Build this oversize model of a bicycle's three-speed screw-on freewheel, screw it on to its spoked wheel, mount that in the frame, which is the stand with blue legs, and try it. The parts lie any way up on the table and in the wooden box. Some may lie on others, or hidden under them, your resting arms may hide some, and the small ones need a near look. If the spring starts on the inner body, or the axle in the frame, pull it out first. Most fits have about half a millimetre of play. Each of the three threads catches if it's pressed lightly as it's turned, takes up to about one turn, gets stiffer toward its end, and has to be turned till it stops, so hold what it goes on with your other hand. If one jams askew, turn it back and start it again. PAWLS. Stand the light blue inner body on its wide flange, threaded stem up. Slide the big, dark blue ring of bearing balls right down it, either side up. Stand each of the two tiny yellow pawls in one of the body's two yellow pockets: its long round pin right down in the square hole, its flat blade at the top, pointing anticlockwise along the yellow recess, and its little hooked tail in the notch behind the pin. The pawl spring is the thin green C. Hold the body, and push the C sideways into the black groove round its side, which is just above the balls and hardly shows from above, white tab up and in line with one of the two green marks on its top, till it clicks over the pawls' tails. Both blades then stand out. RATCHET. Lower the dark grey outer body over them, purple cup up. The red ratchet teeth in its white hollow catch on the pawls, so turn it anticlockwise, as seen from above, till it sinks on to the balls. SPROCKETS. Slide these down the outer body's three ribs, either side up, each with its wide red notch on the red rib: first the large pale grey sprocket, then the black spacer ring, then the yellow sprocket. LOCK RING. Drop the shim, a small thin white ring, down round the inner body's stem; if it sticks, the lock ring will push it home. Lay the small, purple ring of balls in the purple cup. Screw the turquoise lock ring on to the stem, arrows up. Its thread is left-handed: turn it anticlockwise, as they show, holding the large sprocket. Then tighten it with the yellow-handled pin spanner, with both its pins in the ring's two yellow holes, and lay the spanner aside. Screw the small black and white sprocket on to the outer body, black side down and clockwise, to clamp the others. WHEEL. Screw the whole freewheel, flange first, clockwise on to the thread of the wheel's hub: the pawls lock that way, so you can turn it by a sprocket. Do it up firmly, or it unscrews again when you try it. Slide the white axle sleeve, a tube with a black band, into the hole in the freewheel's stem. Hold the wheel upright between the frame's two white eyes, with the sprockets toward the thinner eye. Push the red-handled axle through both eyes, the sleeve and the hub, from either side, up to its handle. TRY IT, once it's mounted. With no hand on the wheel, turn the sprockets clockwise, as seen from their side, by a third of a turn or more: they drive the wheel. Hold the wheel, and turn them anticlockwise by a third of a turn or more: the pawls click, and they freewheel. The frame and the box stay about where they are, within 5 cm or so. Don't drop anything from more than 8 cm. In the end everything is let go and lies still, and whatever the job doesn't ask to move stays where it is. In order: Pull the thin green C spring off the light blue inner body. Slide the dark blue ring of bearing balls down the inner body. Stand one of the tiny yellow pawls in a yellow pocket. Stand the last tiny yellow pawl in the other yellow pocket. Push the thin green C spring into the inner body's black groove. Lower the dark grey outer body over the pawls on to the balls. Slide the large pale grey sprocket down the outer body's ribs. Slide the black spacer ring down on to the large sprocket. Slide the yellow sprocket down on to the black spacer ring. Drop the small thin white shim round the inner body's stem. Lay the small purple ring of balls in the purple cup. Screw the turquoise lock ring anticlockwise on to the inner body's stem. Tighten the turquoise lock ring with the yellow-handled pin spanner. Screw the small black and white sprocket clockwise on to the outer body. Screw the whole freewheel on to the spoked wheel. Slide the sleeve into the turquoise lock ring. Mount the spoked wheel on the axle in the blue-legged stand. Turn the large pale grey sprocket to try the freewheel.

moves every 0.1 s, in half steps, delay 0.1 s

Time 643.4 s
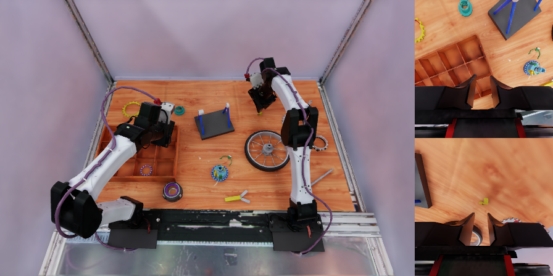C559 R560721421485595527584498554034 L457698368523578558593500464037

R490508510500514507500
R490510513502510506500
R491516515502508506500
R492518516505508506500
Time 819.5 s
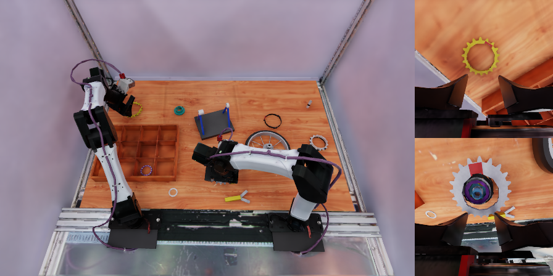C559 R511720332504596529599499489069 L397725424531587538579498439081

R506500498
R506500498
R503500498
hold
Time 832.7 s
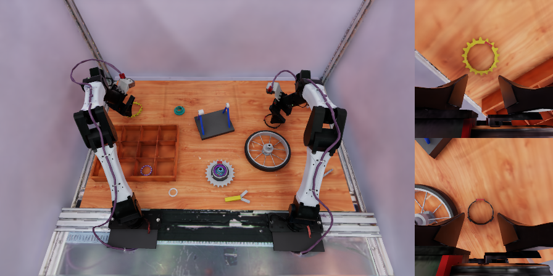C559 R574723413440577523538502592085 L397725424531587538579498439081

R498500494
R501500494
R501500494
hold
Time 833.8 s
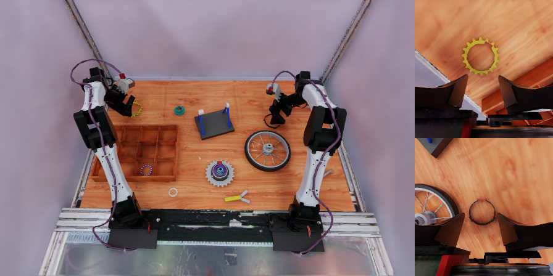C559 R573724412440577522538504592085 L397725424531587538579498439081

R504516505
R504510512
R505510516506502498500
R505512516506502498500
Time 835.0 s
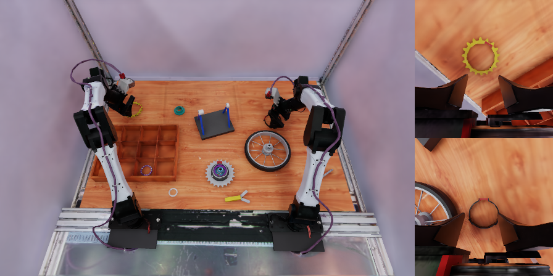C559 R573729411440577521538504592085 L397725424531587538579498439081

R506506511
R503506508
R504506505
R503504500
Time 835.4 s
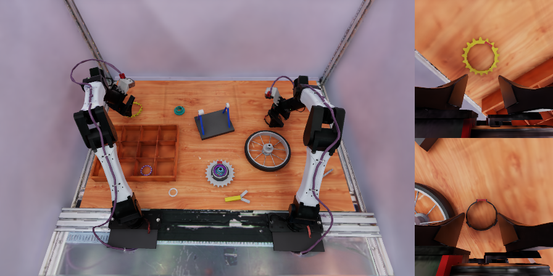C559 R573730413440577523538502592085 L397725424531587538579498439081

R503504500
hold
hold
R503502498
R502502499
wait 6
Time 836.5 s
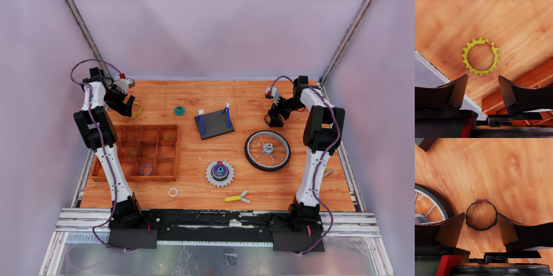C559 R573730413440577523538502592085 L397725424531587538579498439081

hold
hold
R501490502
R501490502
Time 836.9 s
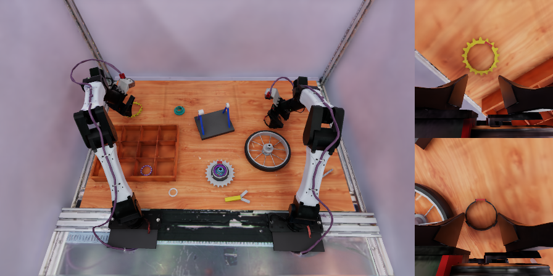C559 R574731412440577522539503592085 L397725424531587538579498439081

R501490502
R501490502
R501490502502500499460
R501490502502500499460
R501490502502498499460
R500490500503498500460
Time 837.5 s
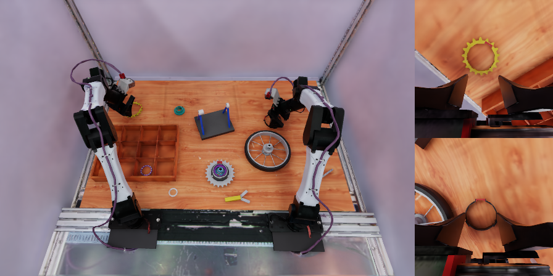C559 R574731412441577522539503592080 L397725424531587538579498439081

R498490501503498500460
R500492503
R498492504
R498492504
R498492504
R498492504
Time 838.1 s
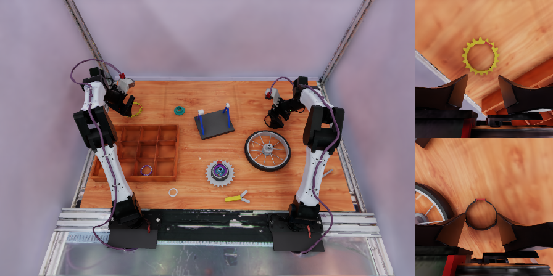C559 R574731412441578522539504592080 L397725424531587538579498439081

R498492504
R500492503
R497492502
R498494501
R498492501
R498492501
R497494502
R498494501
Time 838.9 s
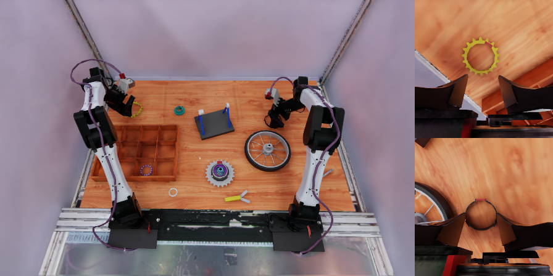C559 R574731412441578522538503592080 L397725424531587538579498439081

R498496501
hold
hold
hold
R497462500
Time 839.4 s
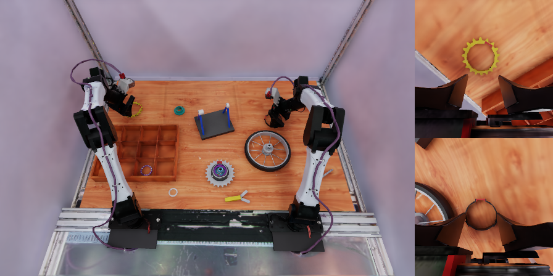C559 R574730412441577522538503592080 L397725424531587538579498439081

R498424501
R485402487500508500490
R470396468498514501490
R450428438493524500490
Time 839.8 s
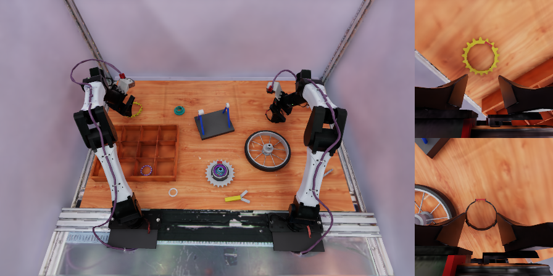C559 R574720414441576526539499592080 L397725424531587538579498439081

R436466423488532501490
R425502422486536501490
R449520456489530496490
R458518472494534495490
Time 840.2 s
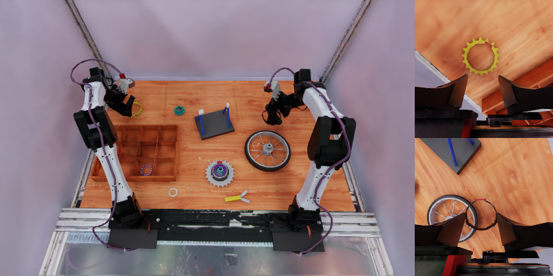C559 R564709401442575530549502587080 L397725424531587538579498439081

R459516473497538492490
R449518453495542494490
R457508467500534493490
R459502476502536493490
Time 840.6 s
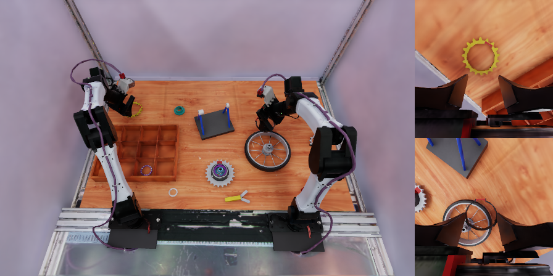C559 R556709393447577535559505580080 L397725424531587538579498439081

R463508475502542493490
R451520457497546492490
R462518466498538494490
R464512472501540494490
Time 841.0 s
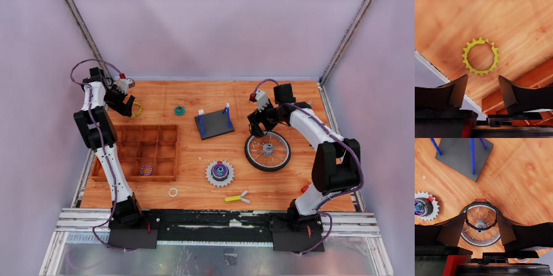C559 R548707385452578541569504572080 L397725424531587538579498439081

R466516473501544494490
R454522457500548493490
R462518471500540493490
R468516474502544493490
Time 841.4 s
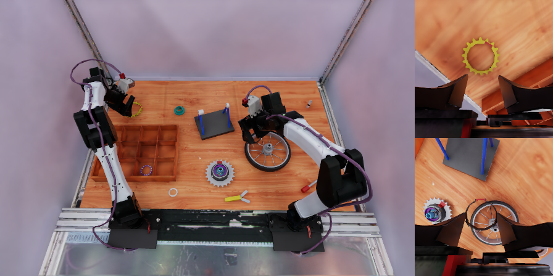C559 R540707377458578546577504563080 L397725424531587538579498439081

R469518473502548493490
R457524457502550493490
R466520468504540495490
R472518474505546494490
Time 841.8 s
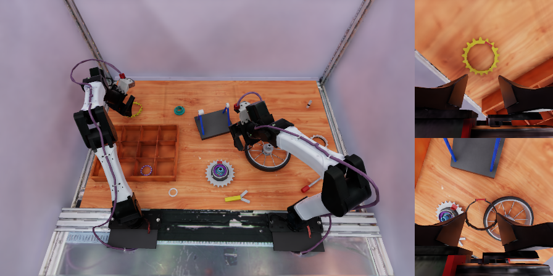C559 R532707369465579550585504553080 L397725424531587538579498439081

R474520472504550492490
R461524456504554492490
R473526465503544490490
R481528469503548490490
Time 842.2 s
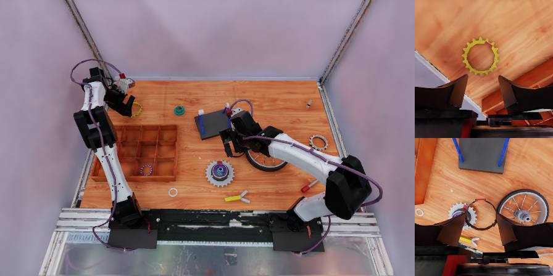C559 R523707361472579555591504541080 L397725424531587538579498439081

R480528470504552489490
R464530460505554486490
R470526470506542488490
R480528477509546488490
